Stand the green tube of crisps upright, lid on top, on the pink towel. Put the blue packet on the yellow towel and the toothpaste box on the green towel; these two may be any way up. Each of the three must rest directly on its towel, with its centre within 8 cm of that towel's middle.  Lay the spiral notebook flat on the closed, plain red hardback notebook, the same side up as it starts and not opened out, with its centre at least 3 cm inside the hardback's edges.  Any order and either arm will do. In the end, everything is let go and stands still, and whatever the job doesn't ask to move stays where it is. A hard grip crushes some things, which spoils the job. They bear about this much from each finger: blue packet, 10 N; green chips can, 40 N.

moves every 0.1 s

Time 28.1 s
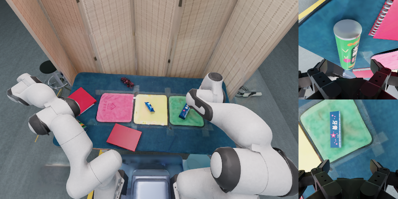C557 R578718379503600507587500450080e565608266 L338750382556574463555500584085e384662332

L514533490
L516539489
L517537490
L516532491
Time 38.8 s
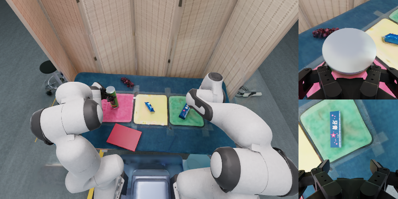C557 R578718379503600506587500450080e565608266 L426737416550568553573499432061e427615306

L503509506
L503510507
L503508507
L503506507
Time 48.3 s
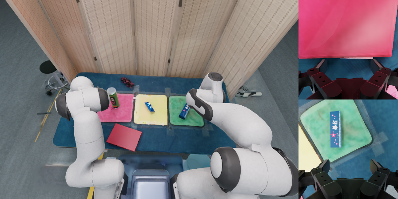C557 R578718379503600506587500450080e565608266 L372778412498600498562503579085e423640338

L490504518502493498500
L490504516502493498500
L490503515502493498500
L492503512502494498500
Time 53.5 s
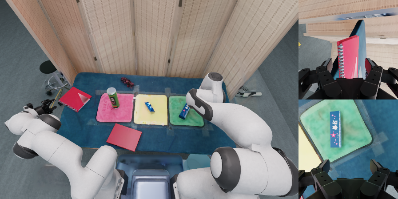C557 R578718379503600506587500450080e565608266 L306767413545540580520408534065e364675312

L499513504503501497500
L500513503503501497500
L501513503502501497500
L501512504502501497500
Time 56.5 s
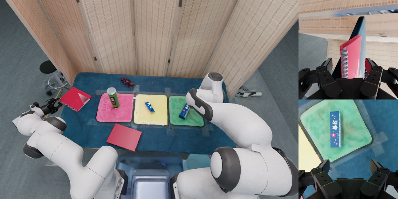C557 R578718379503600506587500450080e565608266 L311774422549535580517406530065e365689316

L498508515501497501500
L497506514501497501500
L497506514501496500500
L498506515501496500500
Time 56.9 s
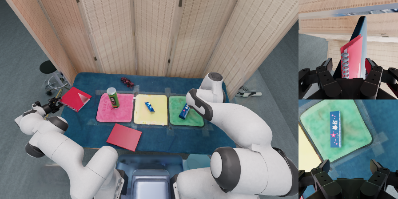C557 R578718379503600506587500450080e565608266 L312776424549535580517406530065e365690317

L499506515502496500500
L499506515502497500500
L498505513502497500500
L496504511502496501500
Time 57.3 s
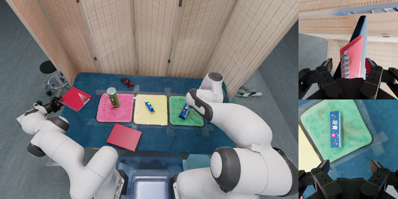C557 R578718379503600506587500450080e565608266 L313777426550535580517406530065e366692318

L494503509501496501500
L494502507501496500500
L494501507502496500500
L495501506502497500500
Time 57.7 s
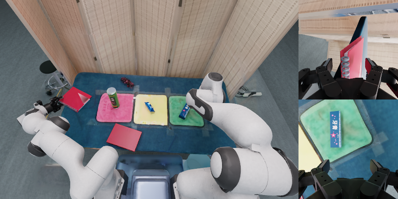C557 R578718379503600506587500450080e565608266 L313777427549535580517406531065e366693318

L496501506502497500500
L496501504
L497500502
L498499501
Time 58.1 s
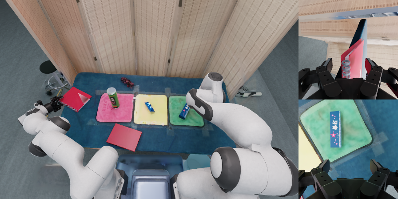C557 R578718379503600506587500450080e565608266 L312778428547534581517406530065e366694318

hold
hold
hold
hold
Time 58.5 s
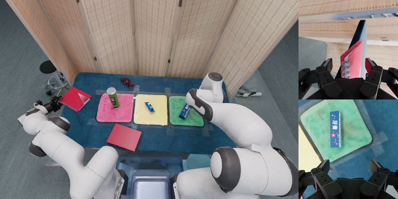C557 R578718379503600506587500450080e565608266 L312777429547534582516406530065e366694318

hold
hold
L501500499500500500460
L501500499500500500460
L501500499500500500460
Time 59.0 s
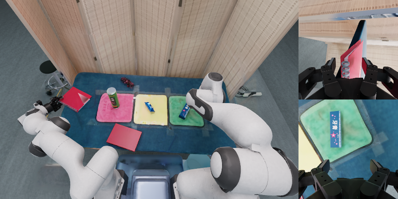C557 R578718379503600506587500450080e565608266 L312777428547534582516406530048e366694318

L501500499500500500460
L501500499500500500460
L502500499500500500466
L502500499500500500475
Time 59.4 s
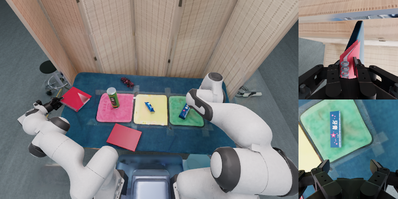C557 R578718379503600506587500450080e565608266 L312776429547531583515405527016e366694318

L502507497497501502484
L502507497497501502484
L502506497497501501484
L502506498497501501490
L502506498497501501490
L502506498497501501490
L502506498497501501490
L502496498497501501490
L502486498497501501490
L503465495500505500490
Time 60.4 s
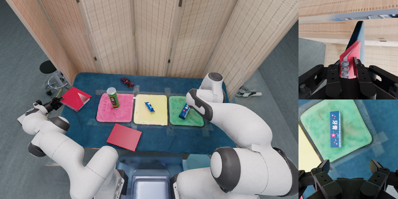C557 R578718379503600506587500450080e565608266 L312775429546533582516406529016e366692318

L503445493503509498490
L502426492507512495490
L502413490510514492490
L500430492509511492490
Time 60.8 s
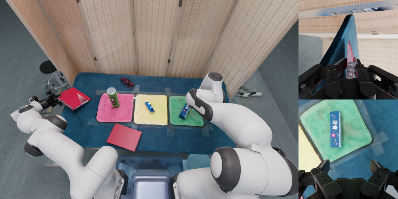C557 R578718379503600506587500450080e565608266 L313761427555531578519405525015e366687317

L498452494507507494490
L499469497505503494490
L501477500505502494490
L501478500505502494490
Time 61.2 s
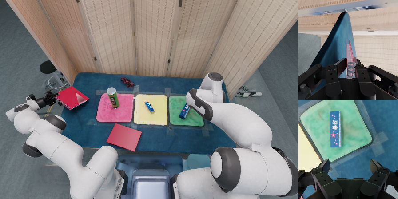C557 R578718379503600506587500450080e565608266 L312756426557530576519405523015e365686316

L501478500505502494490
L499479501505501495490
L497483502504500496490
L498489502504499497490
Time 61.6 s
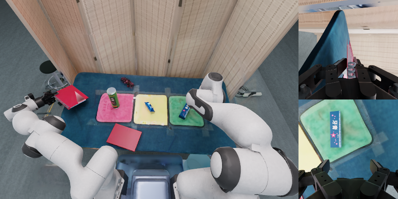C557 R578718379503600506587500450080e565608266 L312752425560526576516404521015e365686315

L499495503503499498490
L500500503
L501502503
L501501502
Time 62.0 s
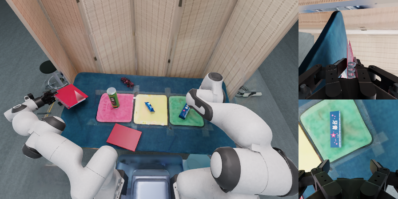C557 R578718379503600506587500450080e565608266 L312751426560524577514403519015e364687315

hold
hold
hold
hold
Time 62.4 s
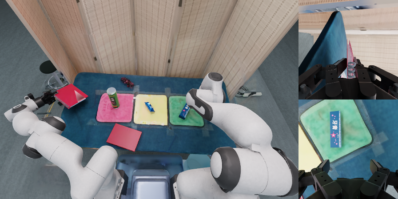C557 R578718379503600506587500450080e565608266 L312751426560523577514403519015e364687315

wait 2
L513500490500507501490
L525499481500513501490
L529500477499515501490
L532502470498518502490
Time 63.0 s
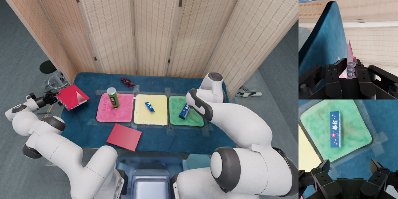C557 R578718379503600506587500450080e565608266 L318750424567521571515402515015e364687315

L535502465497519502490
L532502466497518503490
L534500464497519503490
L537500462497520503490
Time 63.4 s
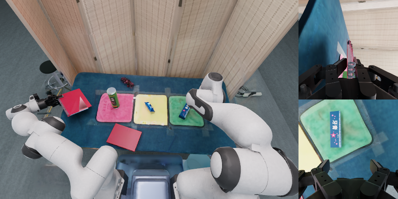C557 R578718379503600506587500450080e565608266 L326750417577521560517402512015e364687315

L535500465497518502490
L537500464497519502490
L540500464497520503490
L539500465496519503490
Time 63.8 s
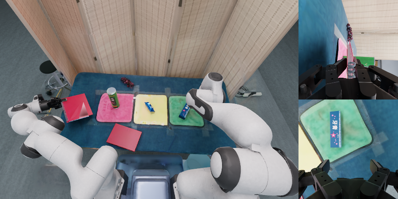C557 R578718379503600506587500450080e565608266 L336749409587521545519402508015e364684315

L541500466496518503490
L544499465496518503490
L545499463497519503490
L548499462497518502490
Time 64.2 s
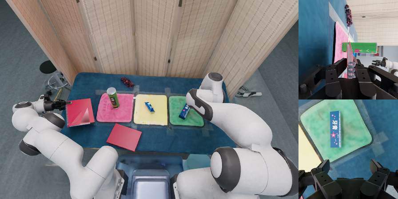C557 R578718379503600506587500450080e565608266 L347750402593522530522402505015e366679316

L549498462497518502490
L550498462497517502490
L537498468497513503490
L538497469497512503490
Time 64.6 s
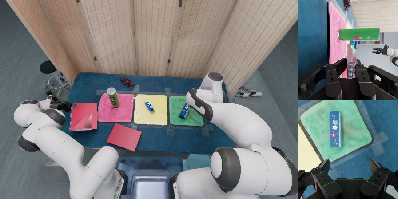C557 R578718379503600506587500450080e565608266 L360750396596522514522402501015e369671319

L540497468497512503490
L546498465497513503490
L536499470497510503490
L538500471497510504490
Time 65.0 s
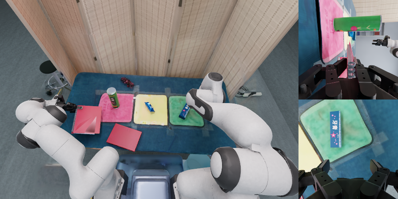C557 R578718379503600506587500450080e565608266 L371749391598521504521402499015e372665320

L540501472498509504490
L545503470498510505490
L535502474498508505490
L537502474498508505490
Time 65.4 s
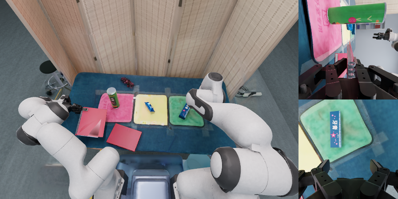C557 R578718379503600506587500450080e565608266 L382749387598521496521402498015e376659322

L540502474498508505490
L545502472498509505490
L536502475498507504490
L538502475499507504490
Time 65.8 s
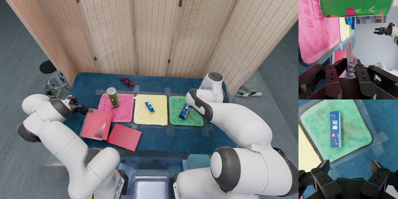C557 R578718379503600506587500450080e565608266 L393749384597521490521402497015e381653323

L540502475499507504490
L545502473499508505490
L536501476499507505490
L538501475499508505490
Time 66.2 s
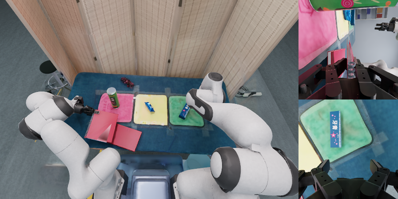C557 R578718379503600506587500450080e565608266 L404750382597521485521402496015e385649324

L540501475500508505490
L544502473500508504490
L534502475500507504490
L536502475499507504490
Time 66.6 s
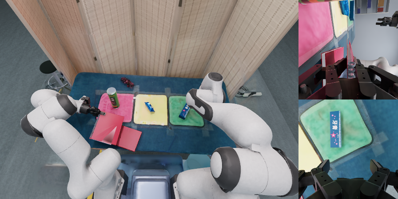C557 R578718379503600506587500450080e565608266 L415750379595521479521402494015e389645325

L538503475499507504490
L540504474500508504490
L532503477500506504490
L525509478500505504490
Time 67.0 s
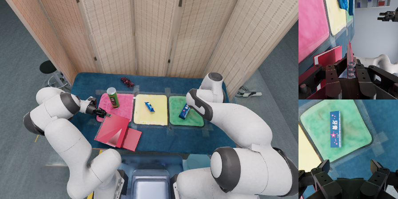C557 R578718379503600506587500450080e565608266 L426751377594522474521402494015e393643326

L518514480500504504490
L514517481500503504490
L511516483500503504490
L507516485500503503490
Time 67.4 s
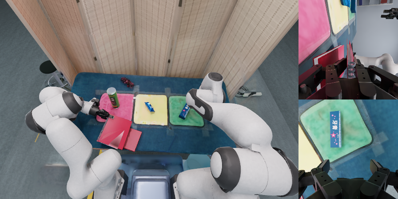C557 R578718379503600506587500450080e565608266 L430754375593523472522403493015e394643327

L504516486500502502490
L502516487
L501517487
L500517487
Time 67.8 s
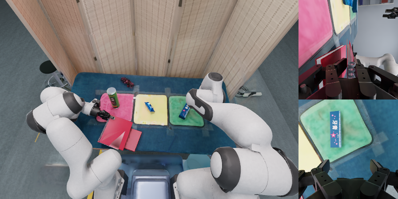C557 R578718379503600506587500450080e565608266 L431757374593523472522403493015e394644328

L500517488
L499515489500502502490
L498512489500502502490
L498510490500502502490
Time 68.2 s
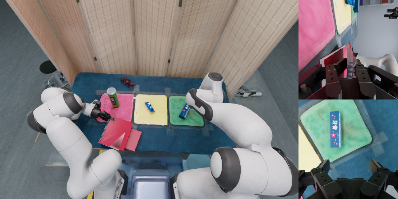C557 R578718379503600506587500450080e565608266 L431759374593523472522403493015e394645329

L498508490500502502490
L498507490500503502490
L498507490500503502490
L498507490500503502490
L498507490499502502490
L499505492
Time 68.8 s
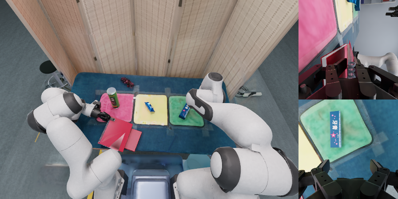C557 R578718379503600506587500450080e565608266 L431761373592524471523403492015e393645329

L500503494
L500501496
L500500497
hold
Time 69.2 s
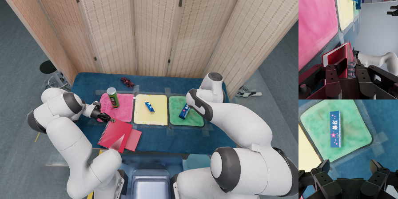C557 R578718379503600506587500450080e565608266 L431762372592525470524403493015e393646329

hold
hold
hold
L500498500
L500498500
L500498500
L500498500
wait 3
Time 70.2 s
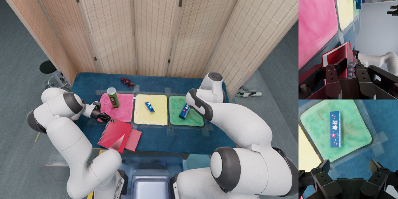C557 R578718379503600506587500450080e565608266 L431761371592525470524403493015e394645329

hold
hold
hold
hold
L499505501502500507535
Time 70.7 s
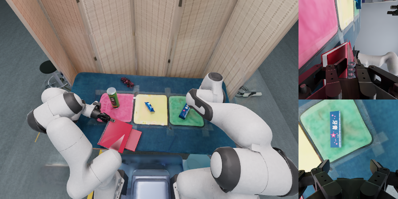C557 R578718379503600506587500450080e565608266 L431761371592526470525403493015e394644329

L499510501505500513535
L499512501506500519534
L499511499507501522526
L499511498507501523517
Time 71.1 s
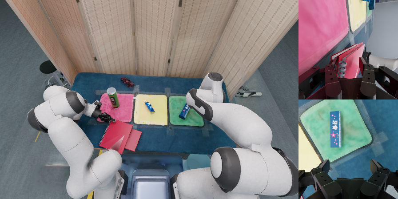C557 R578718379503600506587500450080e565608266 L430766373586543473541410487045e399639327

L498511497507501524508
L498508496505501517500
L498504495502500510500
L497502495500500505500
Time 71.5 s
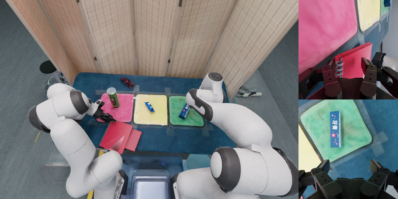C557 R578718379503600506587500450080e565608266 L431767372578557475554418481050e405632324

L496503497
L487502498
L478501499
L469495499
